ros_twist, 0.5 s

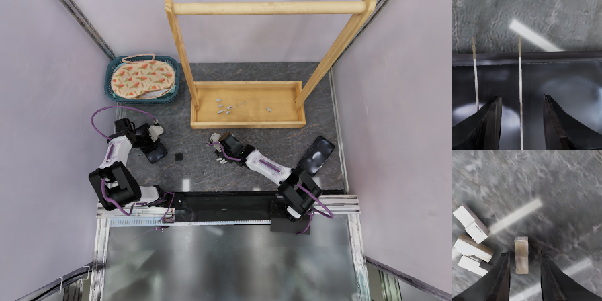R 241 18 21, 20 44 -87, 91 -41 0, 20. L 258 380 25, 31 -38 -87, -75 -66 2, 28. Camera 47 10 1004, 21 2 -98, 9 -100 0

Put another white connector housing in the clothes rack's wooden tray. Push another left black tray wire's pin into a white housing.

right_twist: {linear: {x: 0.000, y: 0.000, z: 0.000}, angular: {x: 0.00, y: 0.00, z: 0.00}}
right_gripper: {position: 0.020}
left_twist: {linear: {x: 0.000, y: 0.000, z: -0.001}, angular: {x: 0.00, y: 0.00, z: 0.02}}
left_gripper: {position: 0.029}
